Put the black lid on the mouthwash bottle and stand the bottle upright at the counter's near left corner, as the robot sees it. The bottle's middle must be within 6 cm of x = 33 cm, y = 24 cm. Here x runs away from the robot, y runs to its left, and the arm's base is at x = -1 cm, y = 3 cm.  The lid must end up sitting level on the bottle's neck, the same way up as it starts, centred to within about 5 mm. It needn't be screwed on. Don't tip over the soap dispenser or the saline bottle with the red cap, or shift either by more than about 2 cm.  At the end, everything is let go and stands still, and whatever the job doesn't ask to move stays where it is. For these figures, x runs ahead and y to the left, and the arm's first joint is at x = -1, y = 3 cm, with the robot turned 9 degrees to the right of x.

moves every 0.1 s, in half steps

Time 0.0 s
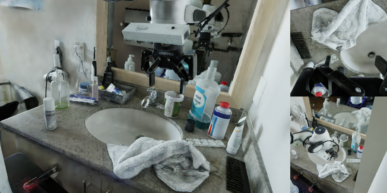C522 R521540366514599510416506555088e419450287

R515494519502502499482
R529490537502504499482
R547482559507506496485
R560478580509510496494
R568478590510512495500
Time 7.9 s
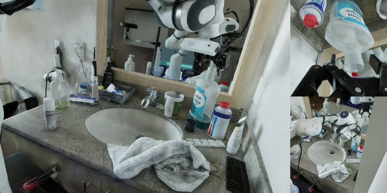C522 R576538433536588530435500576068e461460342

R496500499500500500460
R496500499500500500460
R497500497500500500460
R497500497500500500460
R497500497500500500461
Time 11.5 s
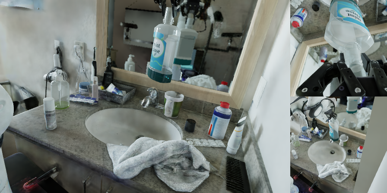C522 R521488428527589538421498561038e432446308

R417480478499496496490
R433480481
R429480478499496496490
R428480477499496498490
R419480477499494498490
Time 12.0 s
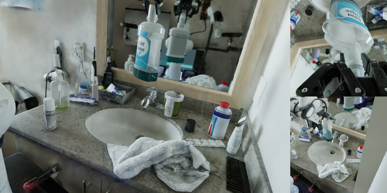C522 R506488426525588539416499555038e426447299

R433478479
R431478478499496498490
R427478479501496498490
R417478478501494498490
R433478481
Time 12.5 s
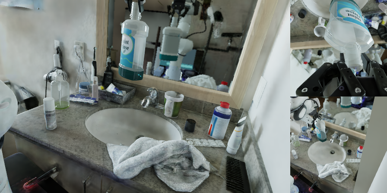C522 R491487424523588541412500548038e422449291

R429476479500496500490
R425474480500496500490
R416474482500494500490
R429474486
R425474485501496502490
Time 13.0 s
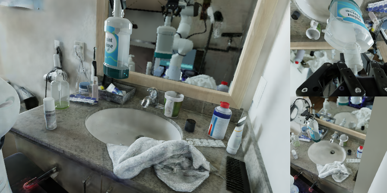C522 R477487422521588542409502542038e419451285

R423474484503494503490
R413474485503494505490
R427474487503496505490
R423474486503496505490
R419474485503496505490
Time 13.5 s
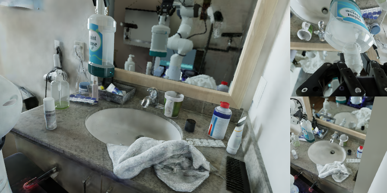C522 R462487420518588543406502535038e417453278

R410472487503494505490
R425472487
R423472486501496504490
R418472487501496504490
R410472487501494504490
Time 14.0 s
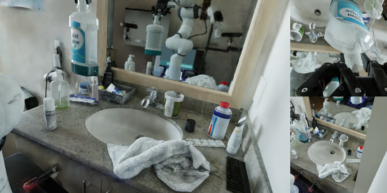C522 R446486418515589544404502528038e416456273

R424470490503496505490
R422470488503498505490
R418470487503498505490
R408470486503496505490
R424470488
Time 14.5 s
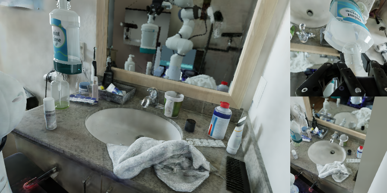C522 R431486416513588545403502522038e415458270

R422472488503498505490
R418474487501498504490
R408478486500498506490
R424476488
R426490489502500507490
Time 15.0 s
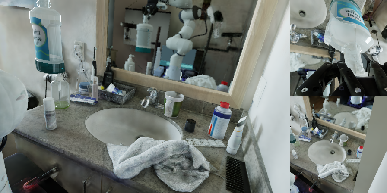C522 R416487414510588545402503518038e415459267

R428504490
R422518490503500505490
R435510494
R448522500505502504490
R462534503507504506490
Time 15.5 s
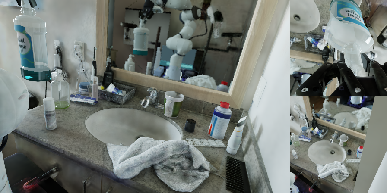C522 R405495411510590543401503515038e414461265

R465550506507504506490
R471536506508504507490
R477540506508504507490
R485544508508504507490
R490554507508504507490
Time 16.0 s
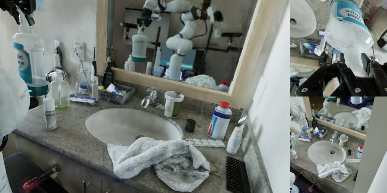C522 R403510411510590543401503515038e414462264

R490540507508504507490
R490542507508504507490
R489546509509504505490
R489552509509504505490
R489540509508504507490
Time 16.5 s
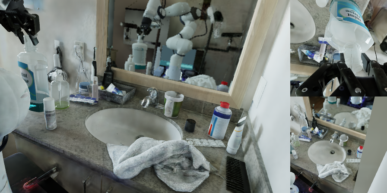C522 R404524411510589543401503516038e414462263

R487532511507504506490
R483522514507504506490
R481516515507502506490
R476512518506502508490
R476506518506502508490
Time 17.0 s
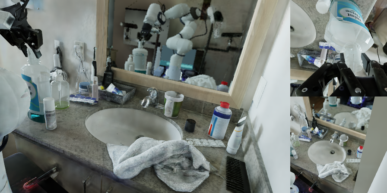C522 R406534410511589544401504516038e414462264

R474498519506502508490
R474494519506502508490
R472492519506502508490
R472498517504502507490
R473502515504502507490
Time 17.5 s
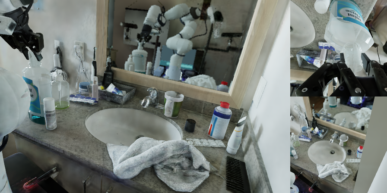C522 R406537410510588546401503516038e414462264

R473506515502502507490
R473506513502502507490
R474504511500502506490
R474504511500502506490
R474504509498502506490
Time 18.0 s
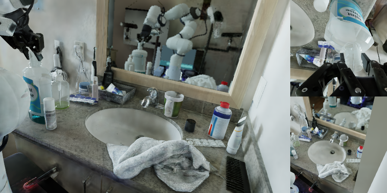C522 R406537411510588547401503516038e414462264

R474504509498502506490
R474506509498502508490
R474504509498502506490
R477504508498502506490
R482504505
